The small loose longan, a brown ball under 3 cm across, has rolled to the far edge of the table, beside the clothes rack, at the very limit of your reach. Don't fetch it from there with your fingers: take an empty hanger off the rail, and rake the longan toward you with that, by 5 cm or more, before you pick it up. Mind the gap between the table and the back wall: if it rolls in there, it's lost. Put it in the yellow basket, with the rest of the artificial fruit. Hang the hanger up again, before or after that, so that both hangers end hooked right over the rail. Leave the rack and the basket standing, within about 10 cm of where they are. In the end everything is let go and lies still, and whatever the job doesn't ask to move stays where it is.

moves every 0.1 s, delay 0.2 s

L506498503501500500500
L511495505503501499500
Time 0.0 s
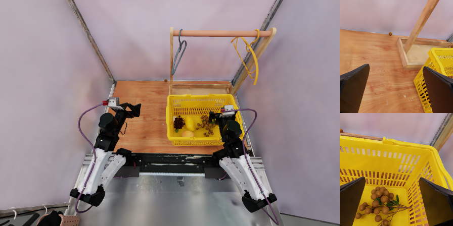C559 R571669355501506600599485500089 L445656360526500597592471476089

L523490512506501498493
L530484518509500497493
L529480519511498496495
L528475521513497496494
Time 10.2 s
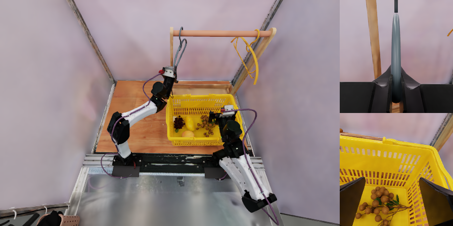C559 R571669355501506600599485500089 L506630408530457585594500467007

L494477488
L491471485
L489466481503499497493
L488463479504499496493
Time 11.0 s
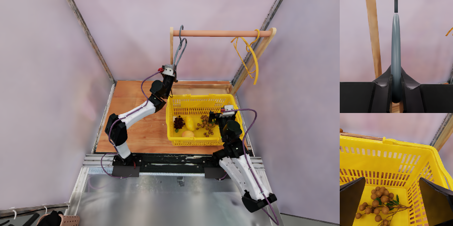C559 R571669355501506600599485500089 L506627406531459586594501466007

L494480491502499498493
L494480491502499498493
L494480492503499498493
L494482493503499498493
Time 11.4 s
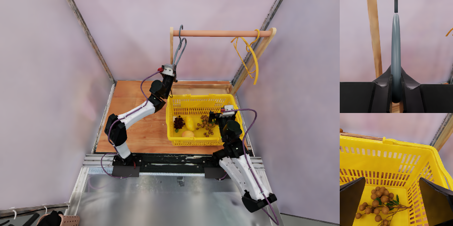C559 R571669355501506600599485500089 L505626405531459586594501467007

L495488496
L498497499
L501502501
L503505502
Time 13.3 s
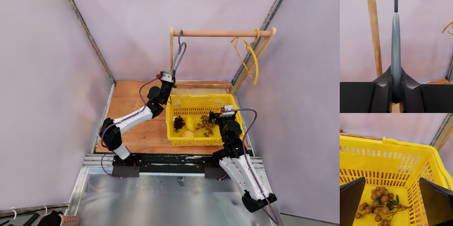C559 R571669355501506600599485500089 L503628395532459586594502466007

L479507464495507494493
L481515468493508495493
L481516465490511494493
L483519463488514493493
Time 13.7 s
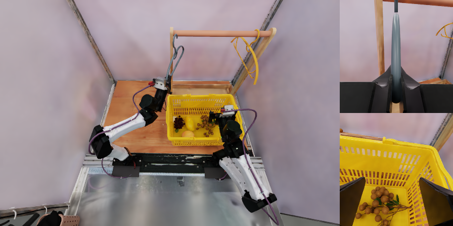C559 R571669355501506600599485500089 L497627383533457584593497463007

L489525467487515495493
L487529467486515493493
L487532469484515492493
L490536474484513494493
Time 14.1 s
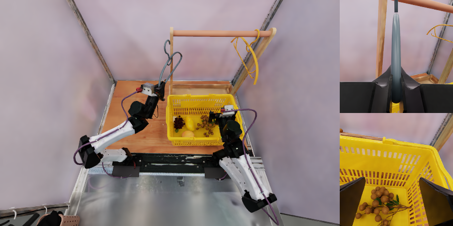C559 R571669355501506600599485500089 L489627372537459584588486455007

L484537478482510491493
L478538483481507488493
L484537490483505492493
L479538496481501490493
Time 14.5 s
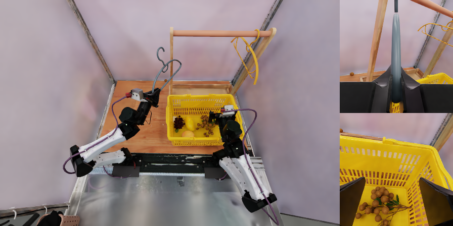C559 R571669355501506600599485500089 L482631364540464584581472449007

L475537502480497489493
L468544504477494487493
L462545504475492485493
L462545506475491483493
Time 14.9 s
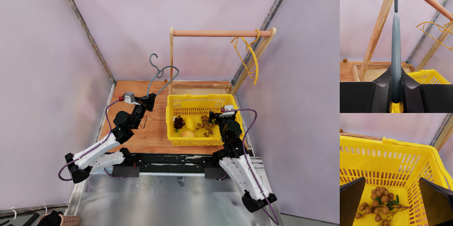C559 R571669355501506600599485500089 L475636361538470588576456452007

L463547509475491483493
L469553517475491483493
L474557523475492482493
L485558530477494483493
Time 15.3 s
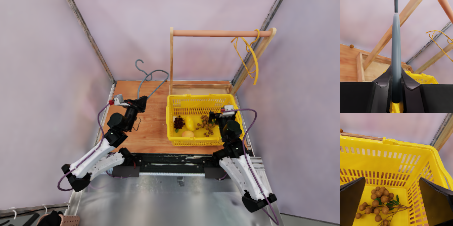C559 R571669355501506600599485500089 L462642361525480595570436468007

L494556534479497483493
L500550534482498484493
L505544535486499485493
L506536535490498485493
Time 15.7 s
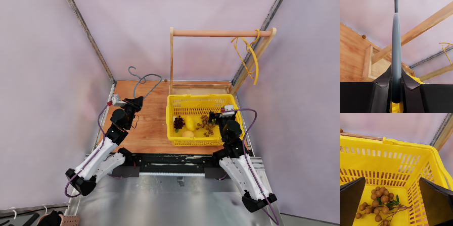C559 R571669355501506600599485500089 L455654371513496599562422489007

L506530537493498484493
L503517526497498487493
L502515527498497487493
L503514529498497486493
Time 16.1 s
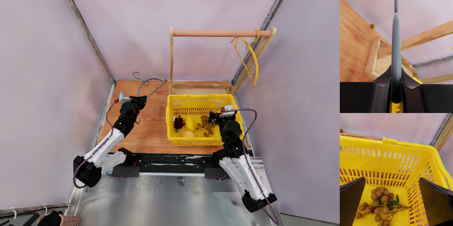C559 R571669355501506600599485500089 L457668382510509599554416502007

L504518536497496486493
L502514529498496488493
L502507529500496488493
L502497532502496486493
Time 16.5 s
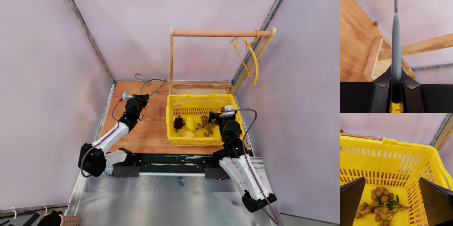C559 R571669355501506600599485500089 L459677391508516598547412510007

L502499540502495485493
L501499532501495487493
L501502531500495487493
L502501533501495486493
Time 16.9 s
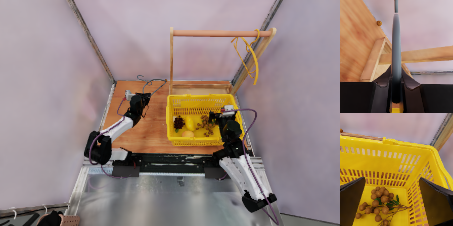C559 R571669355501506600599485500089 L460683401505520598539409516007

L502503541500494485493
L500503532500495488493
L499506531499495488493
L500504533500495488493
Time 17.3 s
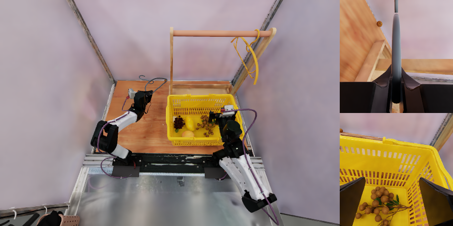C559 R571669355501506600599485500089 L463688410504523597530407521007

L501505540500495487493
L499506533499496489493
L498507527499496490493
L498502523500496490493
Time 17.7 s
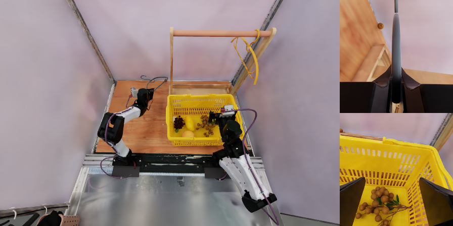C559 R571669355501506600599485500089 L464693420502527596522406526007

L499501524500496491493
L498503522499496492493
L496503518499496493493
L495502515499497494493
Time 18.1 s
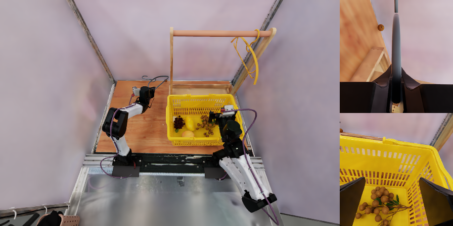C559 R571669355501506600599485500089 L466697426502529596515405528007

L494501511499497495493
L494503510499497495493
L495503510498497496493
L495504511498497496493
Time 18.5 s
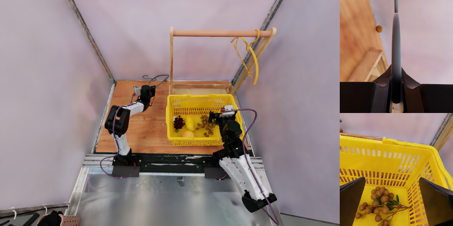C559 R571669355501506600599485500089 L466698430501529596511405529007

L494504512498497496493
L494504509498498497493
L493503506498498497493
L493502504499498498493
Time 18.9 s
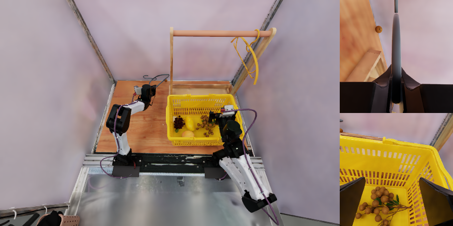C559 R571669355501506600599485500089 L467699432501530596508405529007

L493500503
L493500503
L494500503
L494500503
L496500503
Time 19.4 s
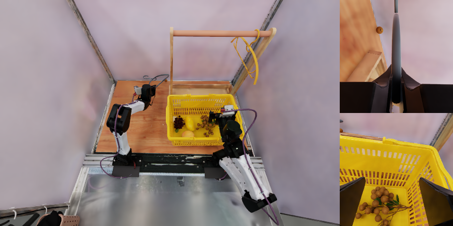C559 R571669355501506600599485500089 L466699433501530595507405530007

hold
hold
hold
hold
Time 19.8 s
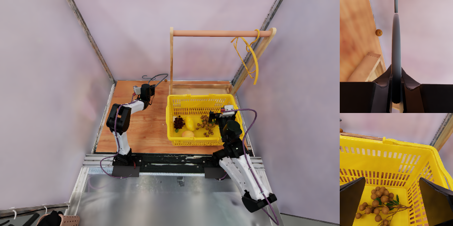C559 R571669355501506600599485500089 L465699434500530595506405530007

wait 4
L503505503
L506509507
L510516513
L513520516
L513519517
L514516515503499499493
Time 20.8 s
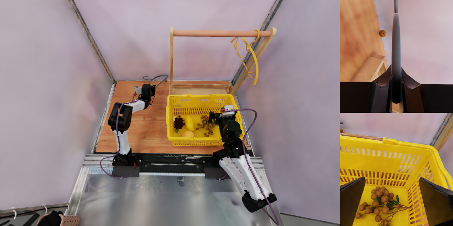C559 R571669355501506600599485500089 L466704436499533594507406533007

L512511510504499499493
L509507506505498499493
L505505503505498499493
L503504503505498499493
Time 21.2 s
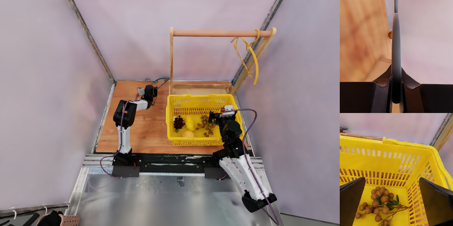C559 R571669355501506600599485500089 L468713440500535594507407535007

L501504499505498499493
L499504496504498499493
L497502491504498500493
L494502486503498500493
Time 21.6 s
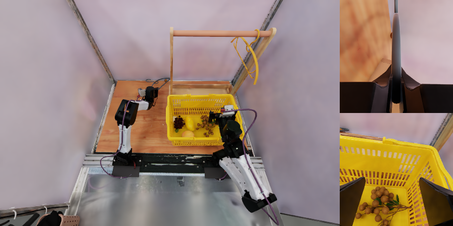C559 R571669355501506600599485500089 L469716441500534594507406533007

L492502482
L491498480
L487490475503498500493
L483488468
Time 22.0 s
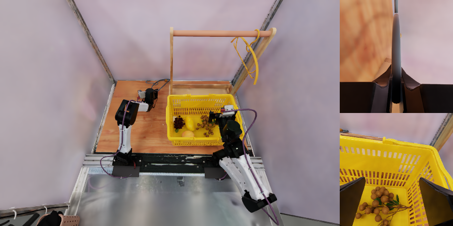C559 R571669355501506600599485500089 L468719439500533594506406533007

L480487463
L479487461
L476489460
L475489460
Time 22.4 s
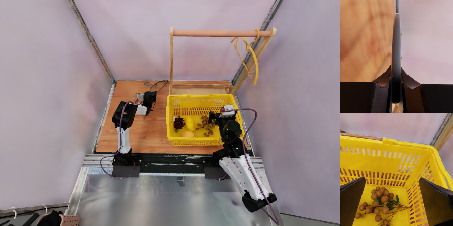C559 R571669355501506600599485500089 L465718431500533595505406533007

L475489459503500501493
L477489458503501501493
L478489458503501501493
L478489458504501502493
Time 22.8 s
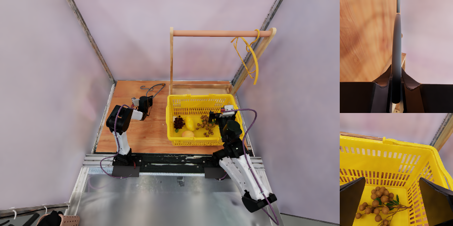C559 R571669355501506600599485500089 L458718419498534594504406534007

L478489458504501502493
L479489458504501501493
L482490464504501501493
L485491470504501501493
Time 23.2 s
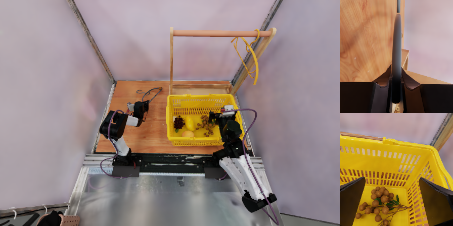C559 R571669355501506600599485500089 L451717407498534594505406535007

L489494476504502501493
L490497478503502502493
L492494480503502502493
L493491481503501502493
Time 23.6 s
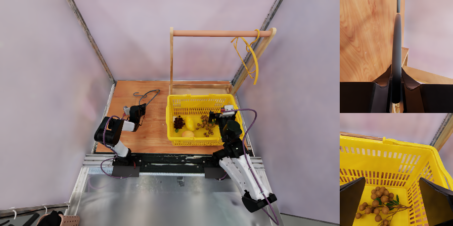C559 R571669355501506600599485500089 L446716399498534594504406534007

L495482486504501501493
L496478489502501502493
L497470490
L498463492499501503493
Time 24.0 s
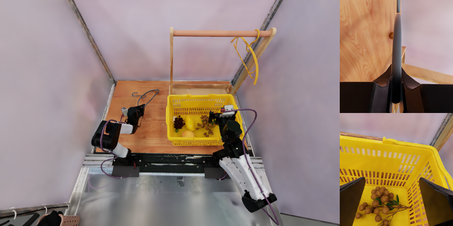C559 R571669355501506600599485500089 L445712396499530595504405530007

L499463495
L499470496
L499492495496501503493
L498506494494501503493
